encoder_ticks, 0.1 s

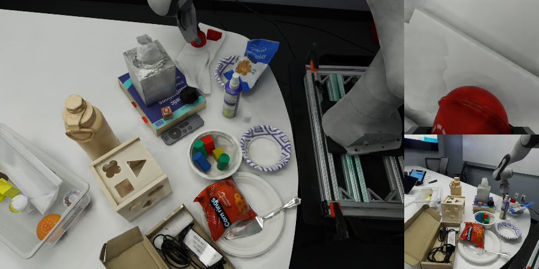R joints -25 48 -10 -94 -1 112 3, 462 -335 65, -49 14 -86, 10 -97 -22, 57. Camera 410 420 777, 2 -45 -89, -100 -5 1
1768,2598,1934,983,2037,3327,2084,57

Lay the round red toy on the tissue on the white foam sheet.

1763,2594,1939,968,2043,3340,2080,51
